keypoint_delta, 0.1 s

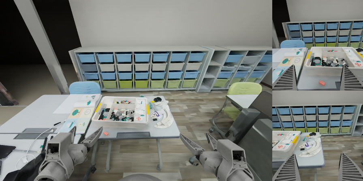R 282 454 287, -1 38 92, 100 0 1, 119. L -237 426 307, -1 33 95, 100 3 0, 119. Base. Camera 666, 0 55 84, 100 0 0

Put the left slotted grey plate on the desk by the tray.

R500500500504500500495500500 L500500500495500500504500500 B507499500
